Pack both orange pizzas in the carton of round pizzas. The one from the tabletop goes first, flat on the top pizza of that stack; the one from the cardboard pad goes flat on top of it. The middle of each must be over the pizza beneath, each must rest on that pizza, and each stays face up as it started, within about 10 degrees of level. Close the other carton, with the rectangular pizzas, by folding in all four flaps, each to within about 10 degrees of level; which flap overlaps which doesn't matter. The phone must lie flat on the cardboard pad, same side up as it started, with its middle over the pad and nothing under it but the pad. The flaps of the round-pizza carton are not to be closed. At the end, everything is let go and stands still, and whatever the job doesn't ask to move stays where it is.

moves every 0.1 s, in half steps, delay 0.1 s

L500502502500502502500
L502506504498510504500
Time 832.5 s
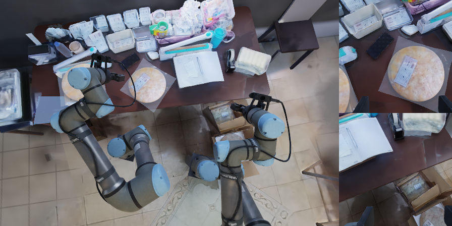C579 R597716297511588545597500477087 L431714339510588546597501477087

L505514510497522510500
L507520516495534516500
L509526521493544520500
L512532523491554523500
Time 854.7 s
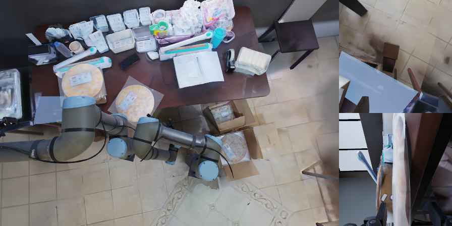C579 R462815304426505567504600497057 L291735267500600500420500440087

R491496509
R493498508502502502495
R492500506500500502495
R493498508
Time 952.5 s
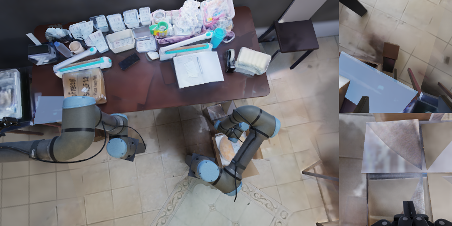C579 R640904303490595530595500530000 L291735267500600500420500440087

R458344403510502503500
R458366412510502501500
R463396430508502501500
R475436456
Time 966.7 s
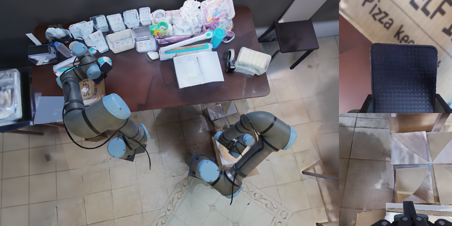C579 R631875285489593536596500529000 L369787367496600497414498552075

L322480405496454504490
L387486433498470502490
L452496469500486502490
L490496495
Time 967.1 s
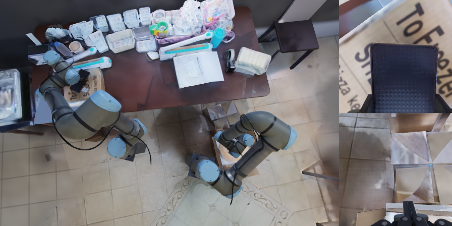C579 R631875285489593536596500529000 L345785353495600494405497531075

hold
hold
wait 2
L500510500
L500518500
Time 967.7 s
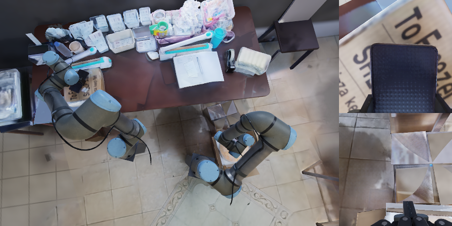C579 R631875285489593536596500529000 L345785354494600494405496531075

L500524500
L500522500
L500520500
L500518500
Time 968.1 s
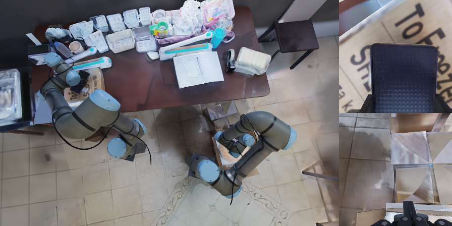C579 R631875285489593536596500529000 L345788354494600494405496531075

L500514500
L500514500
L500514500
L500514500
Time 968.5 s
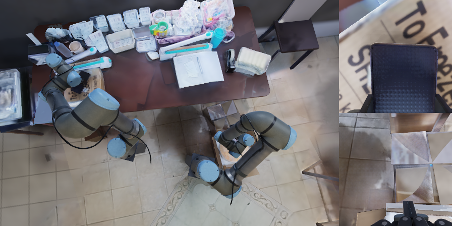C579 R631875285489593536596500529000 L345791354494600494405496531075

L500512500
L500510500
L500510500
L500510500
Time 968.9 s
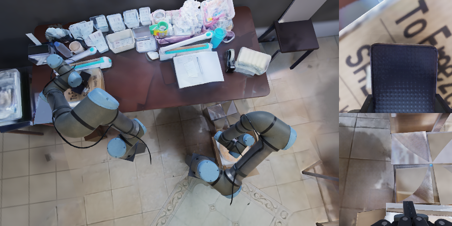C579 R631875285489593536596500529000 L345792354494600494405496531075

L500510500
L500508500
L500508500
L500508500
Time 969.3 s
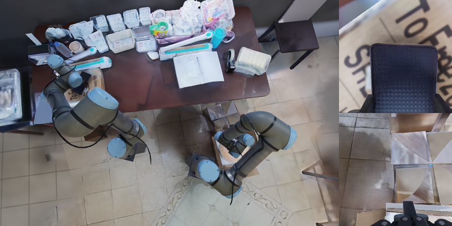C579 R631875285489593536596500529000 L345793354494600494405496531075

L500508500
L500508500
L500508500
L500508500
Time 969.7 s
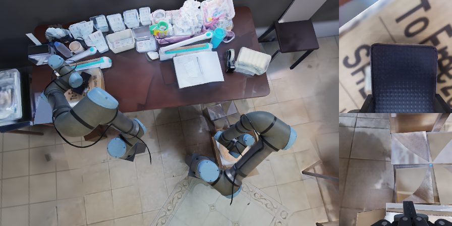C579 R631875285489593536596500529000 L345794354494600494405496531075

L500508500
L500508500
L500508500
L500506500
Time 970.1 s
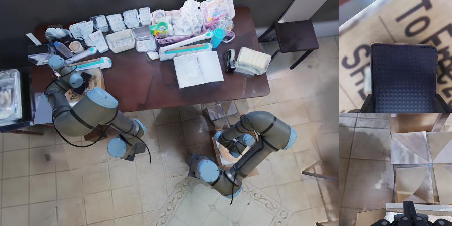C579 R631875285489593536596500529000 L345795354494600494405496531075

L500504500
hold
hold
L500502500500500500514
L500502500500500500512
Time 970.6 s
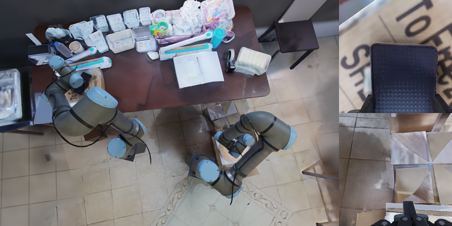C579 R631875285489593536596500529000 L345796354494600494405496531075

L498500500500500500512
L500500500498500500505
hold
hold
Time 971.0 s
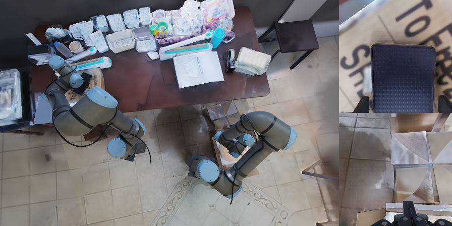C579 R631875285489593536596500529000 L345796353494600493405496532087

hold
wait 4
L500488500
L500476500
L500466500
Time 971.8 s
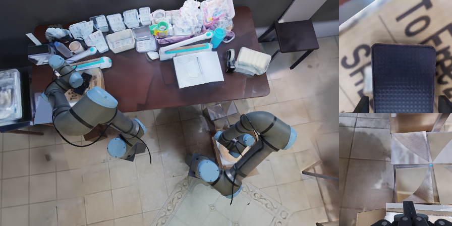C579 R631875285489593536596500529000 L345794354494600493405497532087

L500466500
L500466500
L498466500
L498466500
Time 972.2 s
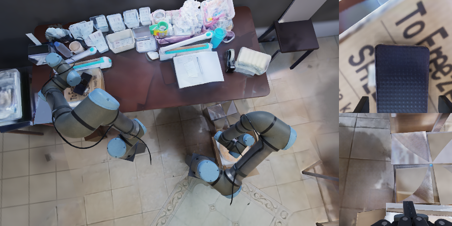C579 R631875285489593536596500529000 L345788354494600493405497532087

L500468500
L500466500
L500466500
L500464500
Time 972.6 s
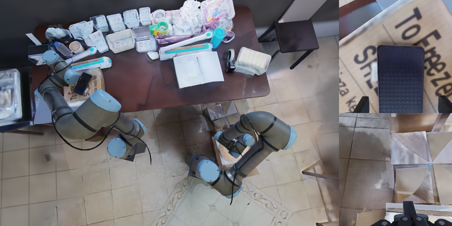C579 R631875285489593536596500529000 L345782354494600493405497532087

L500466500
L500478500
L500490500
hold
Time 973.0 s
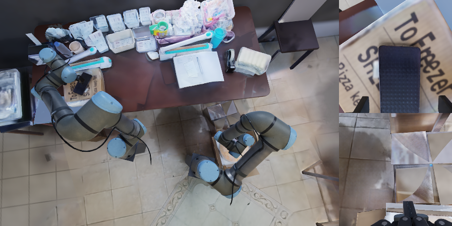C579 R631875285489593536596500529000 L345778354494600493405497532087

hold
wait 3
R500500500500500500540
R500500500500500500540
R500500500500500500540
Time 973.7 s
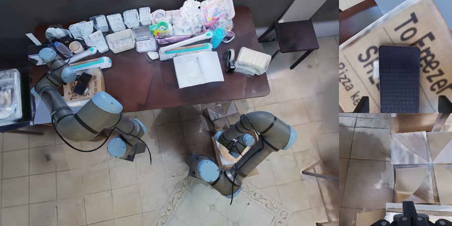C579 R631875285489593536596500529013 L345778354494600493405496531087

R500500500500500500540
R500500500500500500540
R500500500500500500540
R500500500500500500537
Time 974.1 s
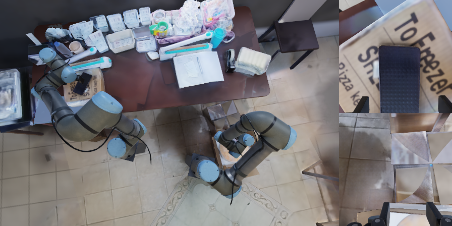C579 R631875285489593536596500529062 L345778354494600493405496531087

R500500500500500500525
R500500500500500500514
hold
hold
